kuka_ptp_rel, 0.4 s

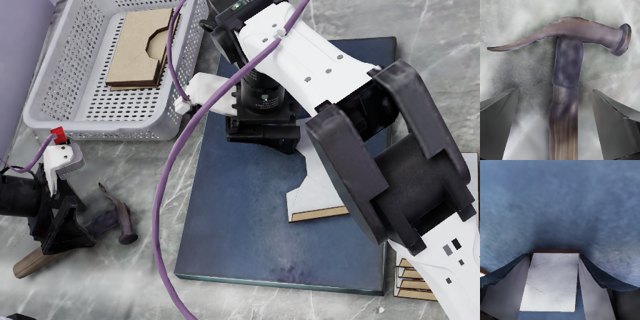R joints 38 139 123 -68 -16 -61, 370 10 40, -8 30 -95, 98 18 -3, 51. L joints 23 87 44 -47 35 73, 228 329 26, 23 -52 -82, -79 -59 16, 76. Camera -19 -189 717, 43 33 -84, 13 -95 -30

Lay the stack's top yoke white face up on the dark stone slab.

R: PTP_REL {A1 0.01, A2 -0.17, A3 -0.38, A4 0.19, A5 0.06, A6 0.02}
R: GRIP(9.5)
L: PTP_REL {A1 0.02, A2 -0.16, A3 -0.60, A4 0.82, A5 0.11, A6 -0.40}
L: GRIP(75.6)
